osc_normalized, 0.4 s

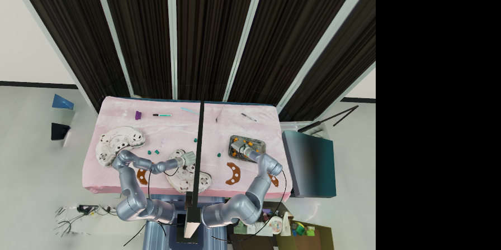R 444 -312 22, -29 26 -92, 82 56 -10, 17, tips -19 97 114, -36 116 137, -40 79 98, -51 82 79, -68 78 74. L 333 -4 40, -16 1 -99, 52 -85 -9, 67, tips -8 80 129, 5 138 142, 15 78 86, 28 81 72, 46 79 68. Camera -146 24 1382, 51 0 -86, 4 -100 3

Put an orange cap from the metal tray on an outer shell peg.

[0.000, 0.000, 0.000, 0.000, 0.000, 0.000, 0.84, 0.000, 0.000, 0.000, 0.000, 0.000, 0.000, 0.000, 0.000, 0.000, 0.000, 0.000, 0.000, 0.000, 0.000, 0.000, -0.047, -0.051, 0.002, 0.020, -0.044, -0.425, 0.12, 0.000, 0.006, -0.004, 0.000, 0.000, 0.000, 0.000, 0.000, 0.000, 0.000, 0.000, 0.000, 0.000, 0.000, 0.000]
